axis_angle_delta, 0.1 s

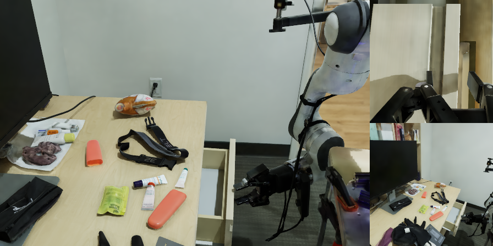R 349 -298 -113, 84 53 -13, 12 5 99, 50. Camera 315 563 631, 18 -84 -51, -98 -21 0

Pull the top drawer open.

position: -0.1 -1.5 0.9; rotation: -0.53 0.82 -0.19 13.2; gripper: 8.8
